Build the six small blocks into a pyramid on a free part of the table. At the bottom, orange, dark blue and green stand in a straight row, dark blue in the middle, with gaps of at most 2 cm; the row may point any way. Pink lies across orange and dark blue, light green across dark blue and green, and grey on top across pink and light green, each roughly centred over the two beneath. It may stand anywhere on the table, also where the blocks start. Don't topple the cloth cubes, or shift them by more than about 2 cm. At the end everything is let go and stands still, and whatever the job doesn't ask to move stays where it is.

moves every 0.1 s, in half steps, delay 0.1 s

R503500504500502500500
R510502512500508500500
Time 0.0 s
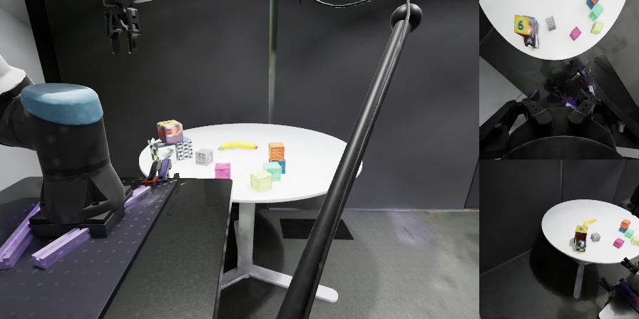C521 R421502458498600498573500432085

R522504523500518500500
R537508540500530500500
R556512557498542499500
R574518574498554499500
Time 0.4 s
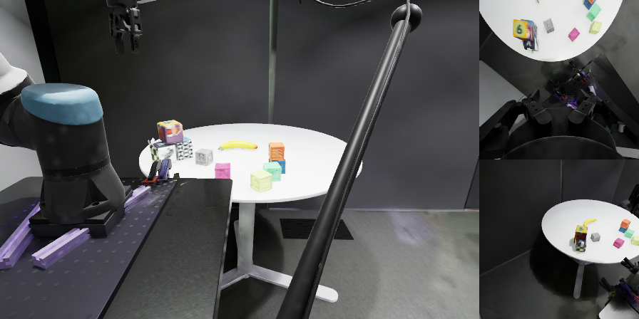C521 R424502461498600498568500426084

R593524588498566499500
R612532600499578497500
R630542610499588497500
R646552614499596497500
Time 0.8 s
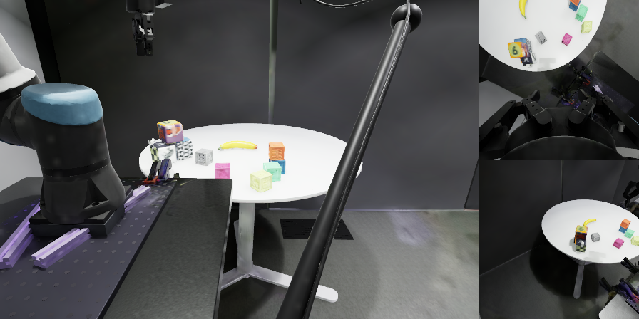C521 R435505472498600498544499410084

R662564616499604497500
R677576615499610497500
R689590612499614497500
R699602606498618499500
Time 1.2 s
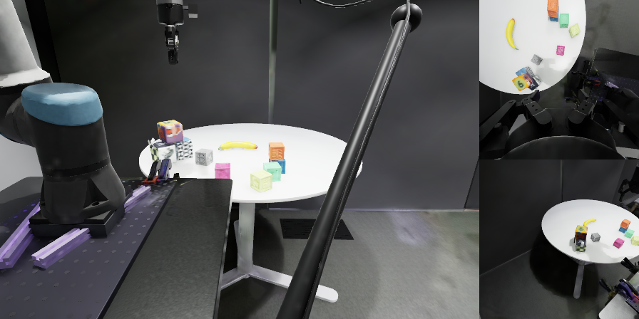C521 R454512487498600499503499400084

R707616597498620499500
R712628586498620499500
R665602561498592499500
R663610551498592499500
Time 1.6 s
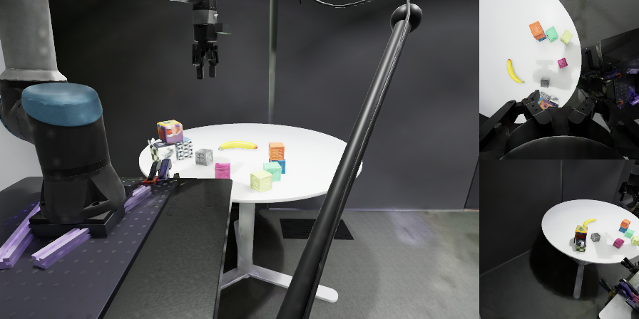C521 R478526498499600499455499411084

R666616541499592497500
R676632535501598498500
R684644528501602498500
R682650520500602500500
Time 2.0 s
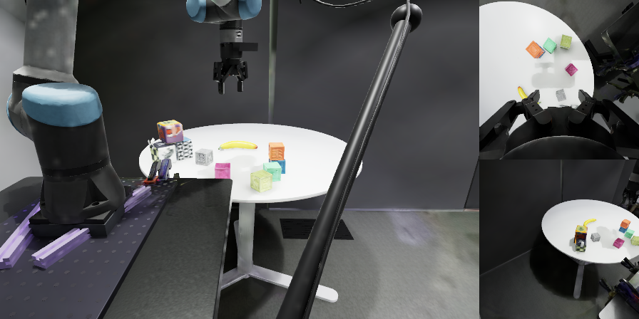C521 R498539504499600500425499434085

R672650510500598500500
R658646501500592500500
R642638494500584500500
R624626489500574500500
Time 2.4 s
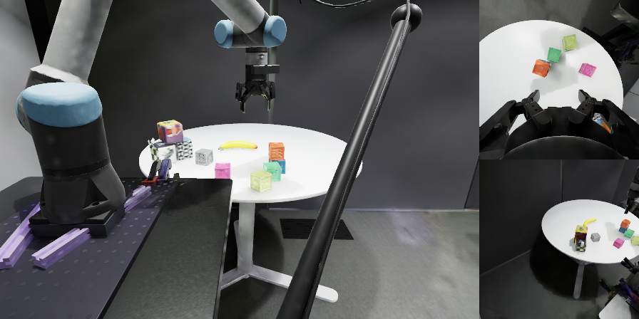C521 R519556505500600500405500468085

R602608487500564500500
R580590486500550500500
R558566488500536500500
R536544492499524502500
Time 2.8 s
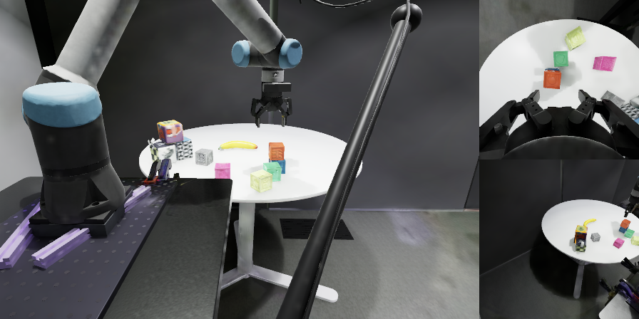C521 R530568504500600501400500493085

R522528493497514501500
R509516496497508501500
R505510496
R502508496
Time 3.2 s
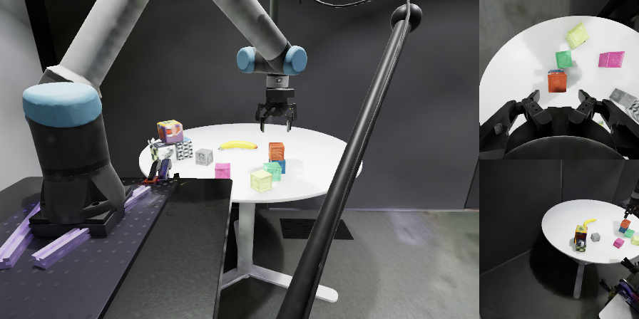C521 R533571504500600500400500499085

R499506497
R499506497
R499504497
hold
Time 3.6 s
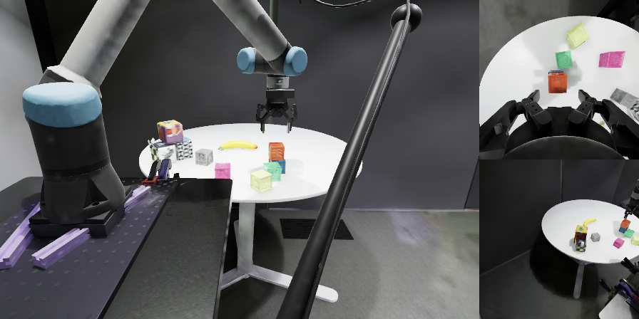C521 R533572503500600500400500499085

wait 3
R503534499
R507598495
R506630492
R504616493
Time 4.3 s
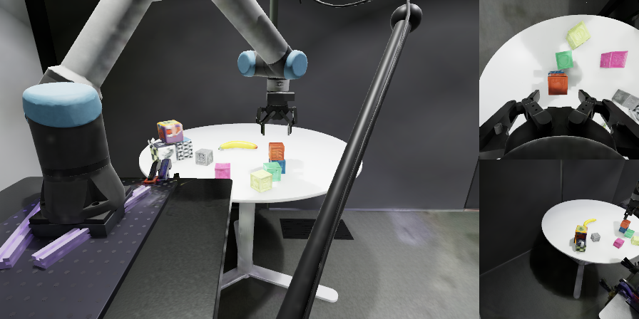C521 R534578503500600499400500499085

R501584494
R500548496
R499524497
R500510500
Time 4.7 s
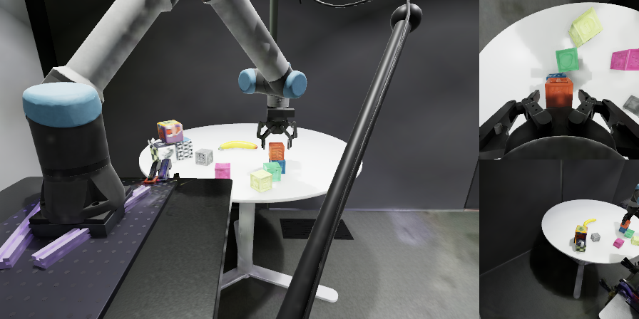C521 R534588502500600499400500499085

hold
R500494500
R500492500
R500490500
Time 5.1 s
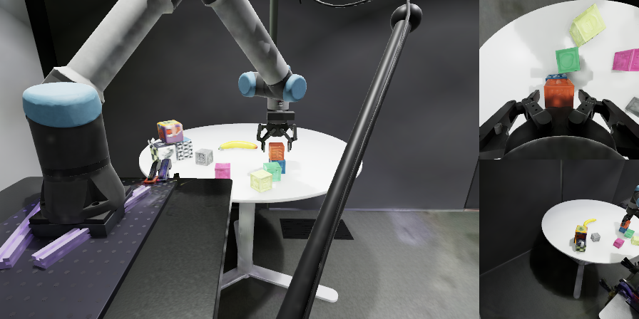C521 R534589502500600499400500499085

R500490500
R499490502
R501492503
R501494503
R501496503
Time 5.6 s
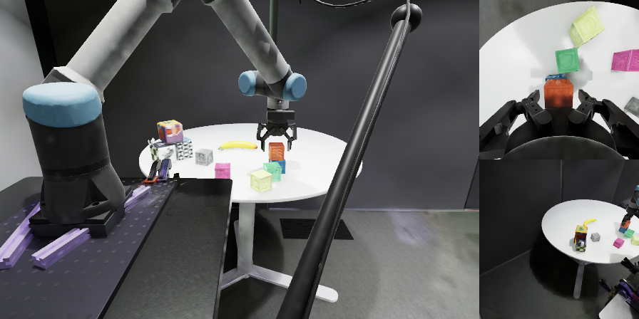C521 R534588502500600499400500499085

hold
hold
hold
hold
R500502500500500500460
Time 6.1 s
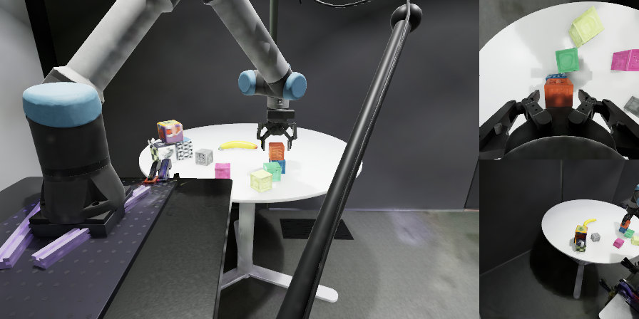C521 R534588502500600499400500499085

R500502500500500500460
R500502500500500500460
hold
R500502500500500500460
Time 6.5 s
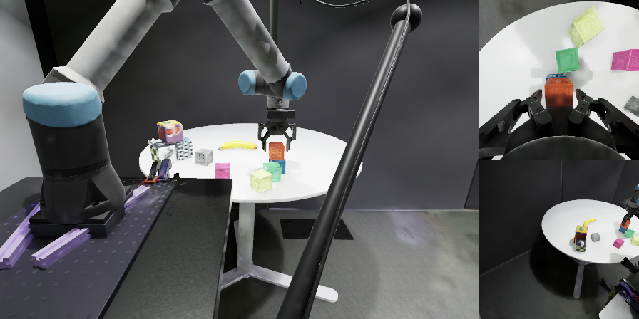C521 R534588502500600499400500499059

R500502500500500500460
R500502500500500500460
R500502500500500500460
R500502500500500500460
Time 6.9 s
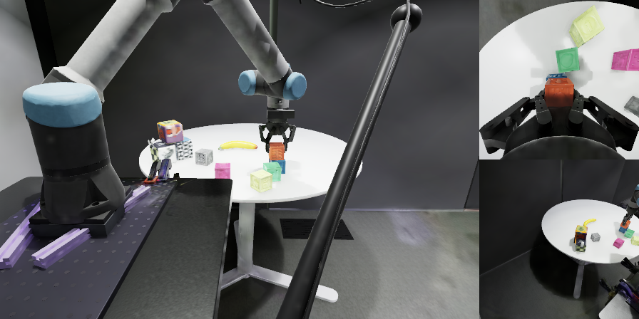C521 R534588502500600500400500499050

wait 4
R498490499
R498478499
R498470499
R500470500
R500476500
R502482501
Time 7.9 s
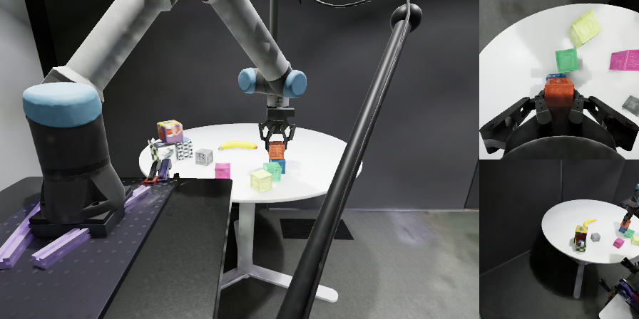C521 R534586502500600499400500499050

R502486501
R502488501
R502488501
R502490501
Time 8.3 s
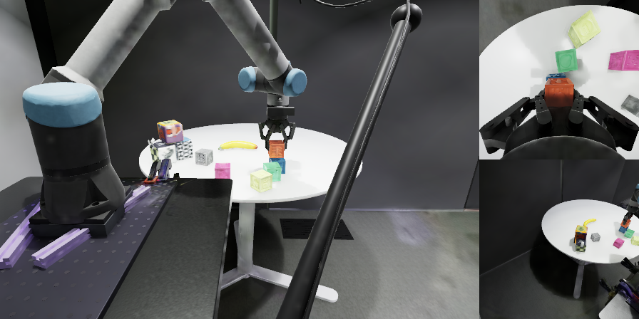C521 R534585502500600499400500499050

R502492501
R502496501
hold
hold
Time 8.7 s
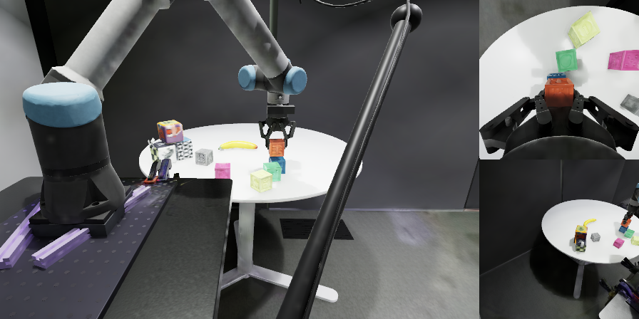C521 R534584502500600500400500499050

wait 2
R509502530500504500490
R521506588500514500490
R526508618500518500490
R520510603500516500490
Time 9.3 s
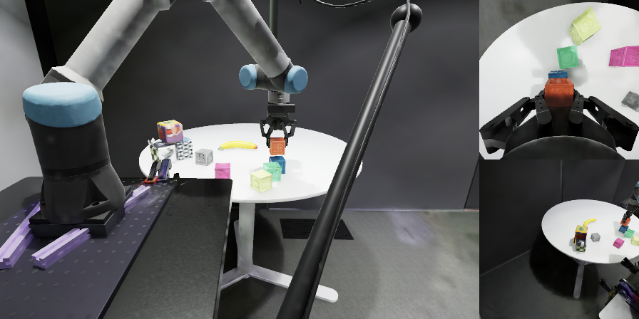C521 R536583508501600500400501502050

R512510575499512502490
R504510543499506502490
R500510521
R498510508
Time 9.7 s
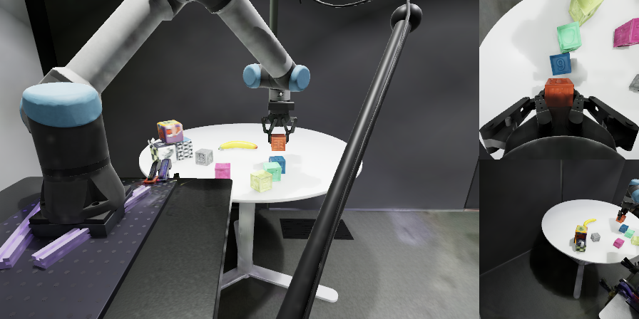C521 R538583517501600500400501507050

R496510503
R497510501
R498508499
R498504499
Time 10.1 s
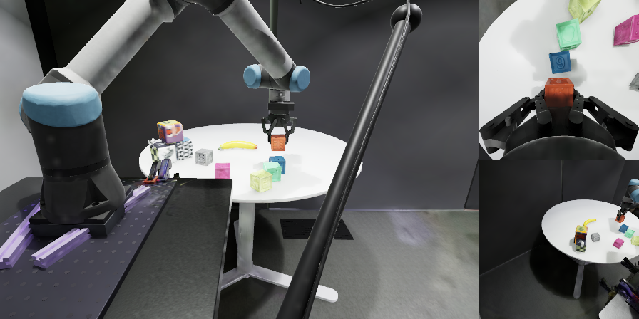C521 R537585517500600500400500507050

hold
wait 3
R495532497500492500490
R482594495500476500490
R476624494500470500490
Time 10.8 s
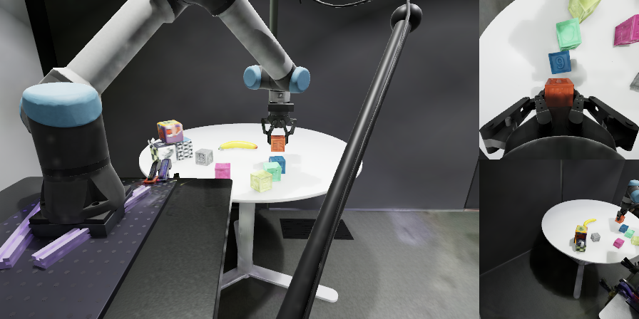C521 R537587517500600500400500505050

R478612495500472500490
R483580498500480500490
R489548499500488500490
R494524499
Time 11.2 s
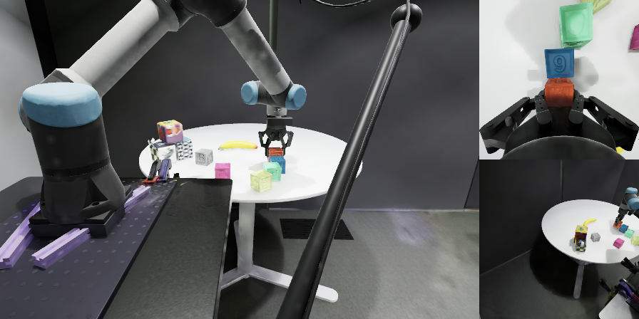C521 R535599517500600500400500495050

R496512498
R498506499
hold
hold
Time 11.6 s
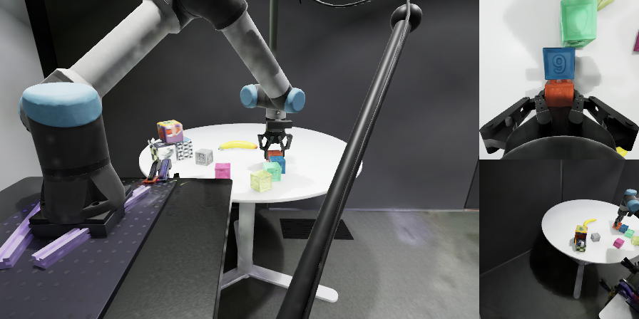C521 R534601517500600500400500493050

hold
hold
hold
R500498500500500500526
R500498500500500500526
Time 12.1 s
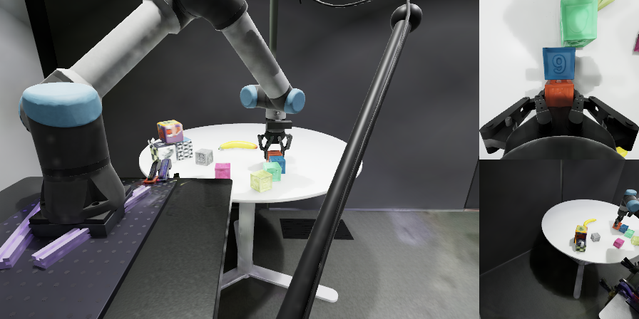C521 R534601517500600500400500493050

R500498500500500500526
R500498500500500500526
R500486500500500500525
R500474500500500500511
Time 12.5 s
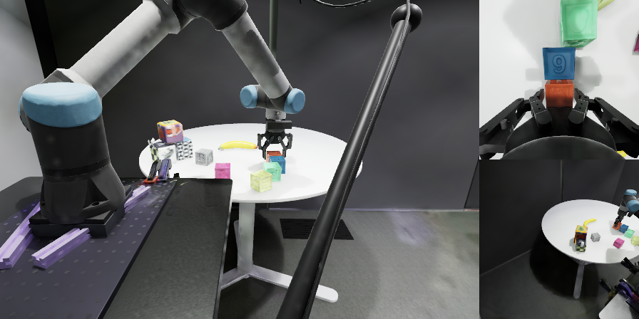C521 R534601517500600500400500493076

R500462500
R502452501
R502448501
R502444501
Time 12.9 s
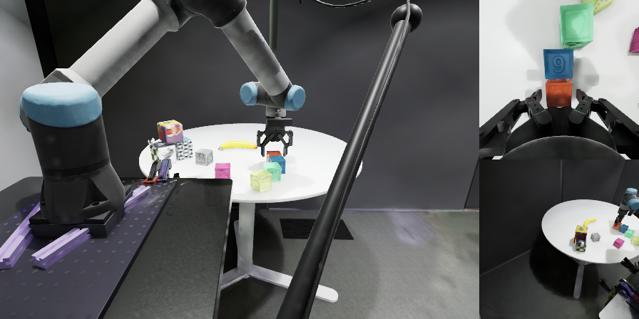C521 R534597516499600499400499493076

R502452501
R502464501
R502474501
R504484502
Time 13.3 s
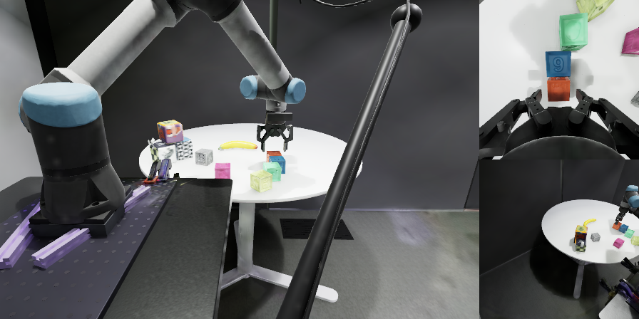C521 R534593516499600499400499493076

R504488502
R504492502
R502494501
R502496501
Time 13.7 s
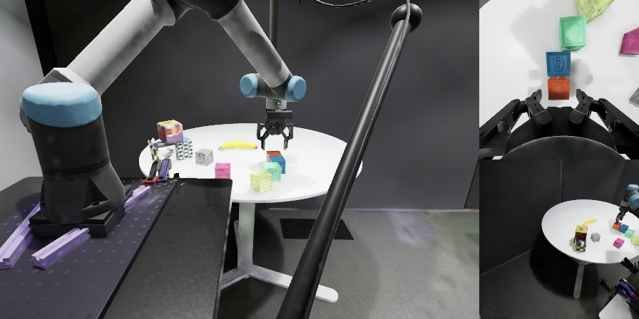C521 R534591517500600499400500493076

hold
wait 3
R493502496
R474502486
R442502469500502500500
